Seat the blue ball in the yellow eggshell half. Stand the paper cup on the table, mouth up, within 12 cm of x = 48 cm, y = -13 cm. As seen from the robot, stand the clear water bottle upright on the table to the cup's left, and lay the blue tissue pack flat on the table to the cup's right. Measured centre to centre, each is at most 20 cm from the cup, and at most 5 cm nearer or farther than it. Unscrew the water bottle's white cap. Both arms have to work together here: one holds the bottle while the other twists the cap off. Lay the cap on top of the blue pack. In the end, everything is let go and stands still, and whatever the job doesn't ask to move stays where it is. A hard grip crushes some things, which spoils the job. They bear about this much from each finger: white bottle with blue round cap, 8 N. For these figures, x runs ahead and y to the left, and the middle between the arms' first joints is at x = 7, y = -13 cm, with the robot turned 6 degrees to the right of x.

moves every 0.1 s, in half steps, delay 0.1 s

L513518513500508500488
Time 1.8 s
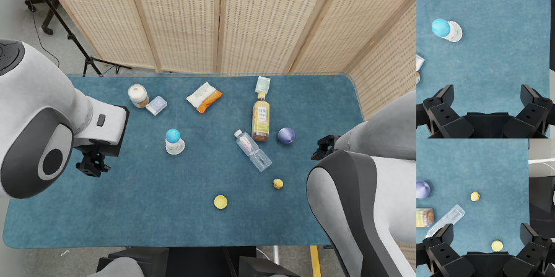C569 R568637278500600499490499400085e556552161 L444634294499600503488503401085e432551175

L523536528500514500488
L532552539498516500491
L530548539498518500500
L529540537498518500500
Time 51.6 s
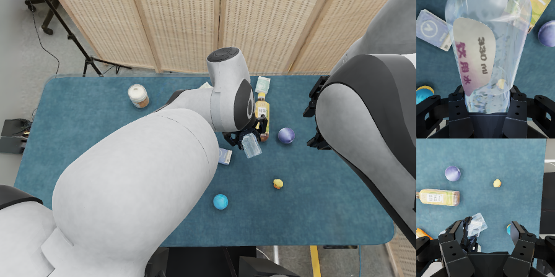C569 R557616300500600500497500400061e571546181 L536670313531592476592477532044e468555236

R471514509500496500500 L466466501515510495490
R461516508 L459470504520518496490
R457518508500496500500 L460460502519514494490
R453524509 L447466503519516492490
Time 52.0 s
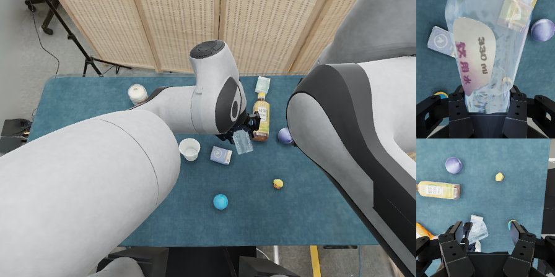C569 R550619302500600500500500400061e570545183 L528661313533593483593470520044e457549231

R448524513500496502500 L441488508527522493490
R435528512500494502500 L431496505529522491490
R435528512498494500500 L429490503527522489490
R440526514498496500500 L429494505527522489490
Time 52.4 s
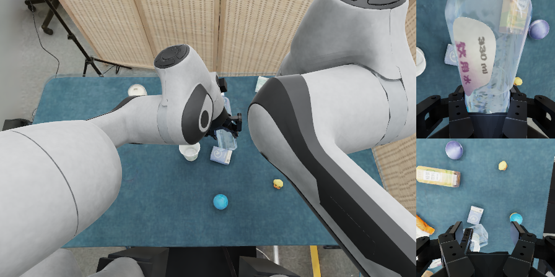C569 R538624304500600500504500400061e568544188 L515659314537593494593463499044e443545226

R440526514500496500500 L433498506527522491490
R438526514500494500500 L435496506527522491490
R439528512500494500500 L435492508527522491490
R438526514 L433496508529522489490
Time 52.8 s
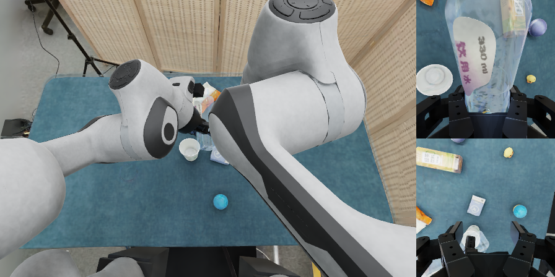C569 R525630306501600500508500400061e564543194 L501659316543590505588459475044e430544221

R438526514500496502500 L435502506529524489490
R437526512498494502500 L439516504529524489490
R438526514498494500500 L445522507529524489490
R438528514500496500500 L455534508529524489490
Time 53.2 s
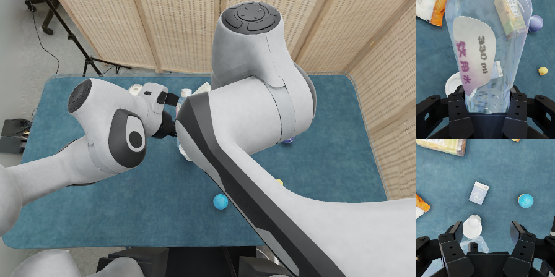C569 R512635308500600500512500401061e559543201 L487661316551585514578461452044e419546218

R436528514500496500500 L459540508529522489490
R439528512498494502500 L461546508527522489490
R438526514 L461546508527522489490
R438526516500496500500 L461546510527522487490
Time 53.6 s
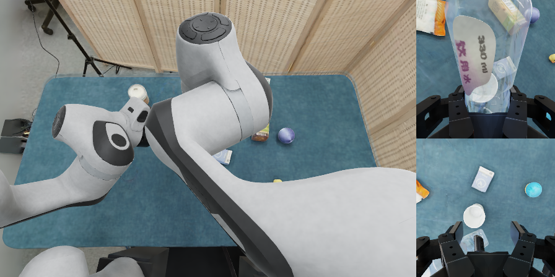C569 R499641310500600500516500401061e554544209 L477671317560577521565468432044e407550224

R439526512500494500500 L459546510529522487490
R437528512500494500500 L459550508529522489490
R440528514498496500500 L457548510527522491490
R438528516498496500500 L459546510527522491490
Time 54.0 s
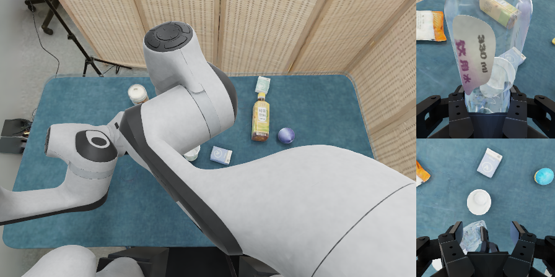C569 R486647313500600500520500402061e548546216 L468682317570567524550478416044e386564231

R436526514500494500500 L459546512527522491490
R438528514 L463546510525520490490
R441528512500496500500 L465544511523520490490
R440528516498494500500 L473538511519516492490
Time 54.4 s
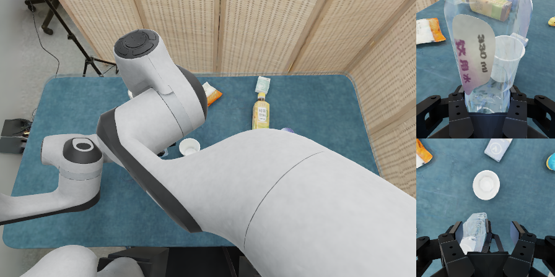C569 R473653315500600500524500403061e541550224 L460693317578558524535492407044e372578232

R438528516498494500500 L477536510515512493490
R442528514500496500500 L489538507510508497490
R449528511500496500500 L497536508
R469518507 L501520510
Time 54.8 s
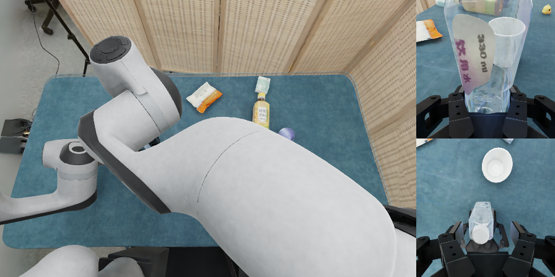C569 R461658317500600500528500404061e534555230 L456702318582553523527499404044e367587233

R479520508 L499502508
R483524506500498500500 L496502504
R479528506 L496502504
R485520505 L496502504
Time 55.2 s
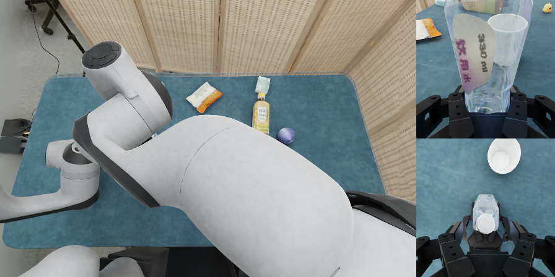C569 R456663318500600500530500404061e531558233 L457703318582552523527500404044e366590235

R496512504 L496502504
R502512502 L496502504
R502520502 L496502504
R500520504 L496502504
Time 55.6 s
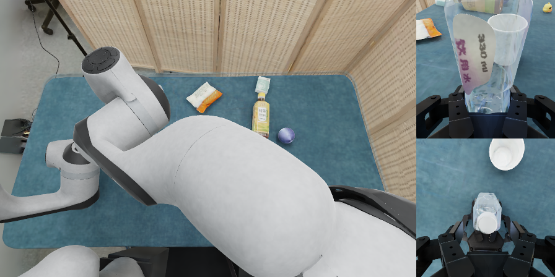C569 R455666318500600500530500405061e530559235 L457703318582552523527500404044e366590235

R500518502 L496502504
R500516502 L496502504
R500514502 L496502504
R500510502 L496502504
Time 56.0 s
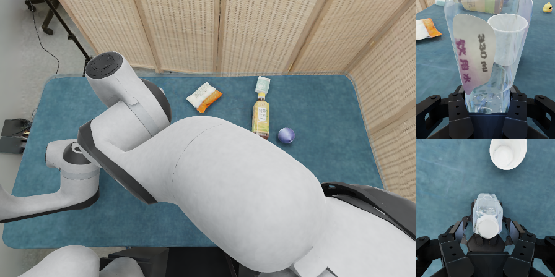C569 R455669318500600500530500405061e529560236 L457703318582552523527500404044e366590235

R500504502 L496502504
L496502504
L496502504
L496502504
L496502504
L496502504
L496502504
L496502504
L496502504
L496502504
L496502504
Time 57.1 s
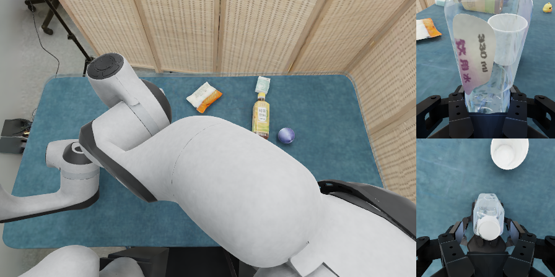C569 R455670319500600500530500404061e529560236 L457703318582552523527500404044e366590235

L496502504
R502500496498500500460 L496502504
R503500494498500500460 L496502504
R502500496500500500460 L496502504
R500500498500500500460 L496502504
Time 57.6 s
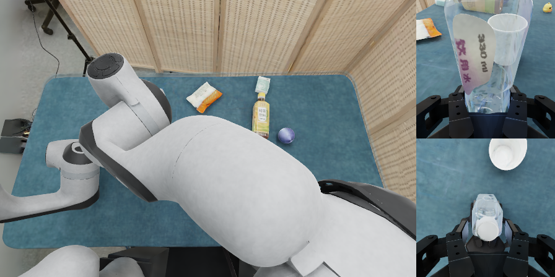C569 R455670318500600499530499404044e529560236 L457703318582552523527500404044e366590235

R500500498500500500460 L496502504
R500498498500500500469 L496502504
R500500498500454500473 L496502504
R500500498500408500473 L496502504
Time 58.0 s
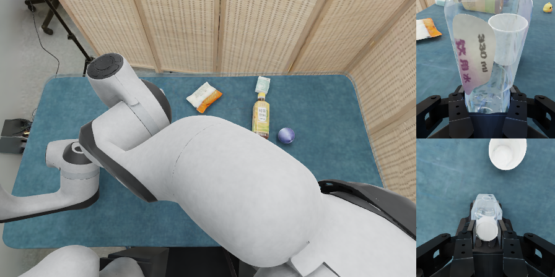C569 R455670318500600500537499407027e529560237 L457703319582552523527500404044e366590235

R500500498500396502473 L496502502
R502500498500396502490 L496502502
R502500498500426500490 L496502502
R502498498498456500490 L496502502
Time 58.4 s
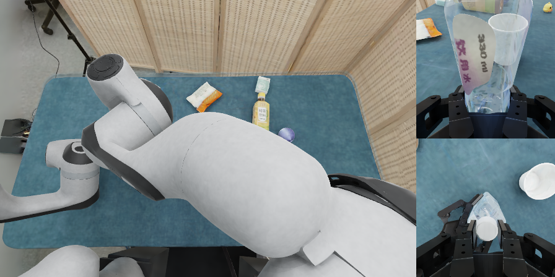C569 R455670318500600500590500456027e531560238 L457703319582552523527500404044e366590235

R502498498498462498490 L496502502
R502498498498462500490 L496502502
R502498498500462500490 L496502502
R502496498500462500490 L496502502
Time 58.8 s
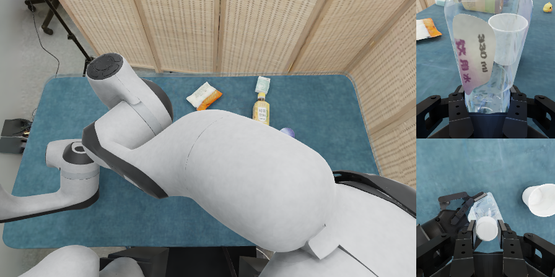C569 R455669318500600500599500485027e532560239 L457703319582552523527500404044e366590235

R502494498500462500490 L496502502
R502494496498462500490 L496502502
R504492498498462500490 L496502502
R502492498500464498490 L496502502
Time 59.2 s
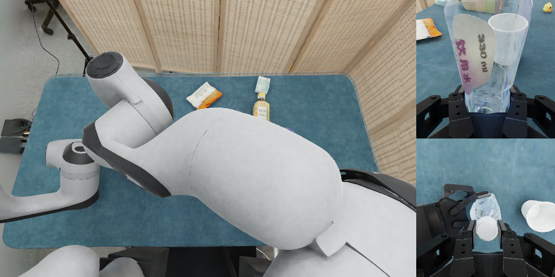C569 R455668318499600500599500514027e533560239 L457703319582552523527500404044e366590235

R502488498500472498490 L496502502
R502484496498480498490 L496502502
R504478498498490500490 L496502502
R502476498 L496502502
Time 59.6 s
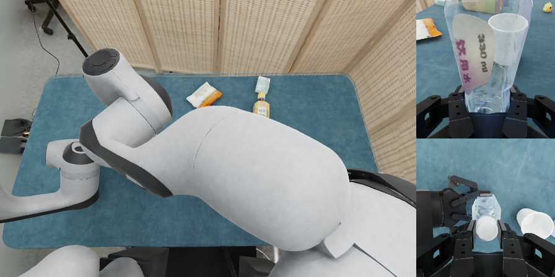C569 R455666318500600500595499532027e534560239 L457703319582552523527500404044e366590235

R500484498 L496502502
R500494496 L496502502
L496502502
L496502502
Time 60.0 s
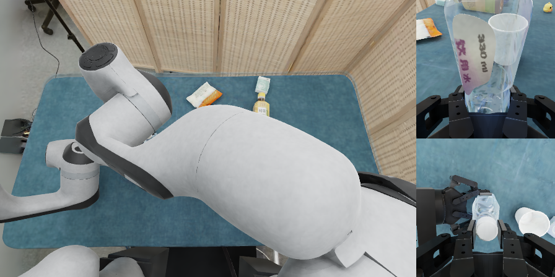C569 R455663318500600500594500533027e535559238 L457703319582552523527500404044e366590235

L496502502
L496502502
L496502502
L496502502
L496502502
L496502502
L496502502
L496502502
L496502502
R528488499500504500490 L496502502500500502531
R555478497500510500490 L496500502500500502531
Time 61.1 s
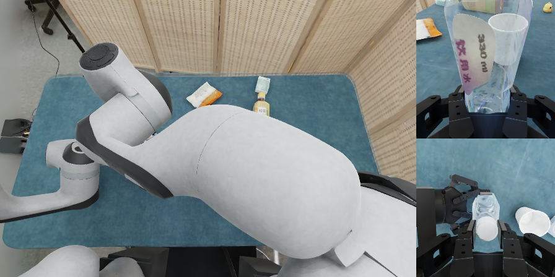C569 R456663318500600500595500532027e535558238 L457703319582552523527500404044e366590235

R547480497500508500490 L496500502500500502531
R543492494500506500490 L504496498500500498524
R547506493500510500490 L504496500500500498515
R573504497502514500490 L484486494500500498506
